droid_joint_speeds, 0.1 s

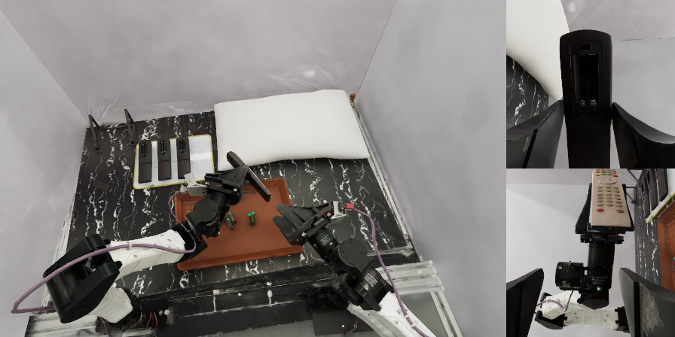R joints 38 11 14 0 6 91, 183 -136 249, 85 53 5, 4 3 -100, 82. L joints -56 93 43 49 -37 -87, 326 -41 223, 95 -32 -1, -1 -5 100, 49. Camera -83 -50 917, 52 -3 -85, -8 -100 -1

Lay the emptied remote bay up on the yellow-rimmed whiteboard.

[0.06, 0.00, 0.01, -0.01, 0.06, 0.01, 0.09, 0.49, -0.09, 0.25, -0.73, 0.60, 0.35, 0.93]
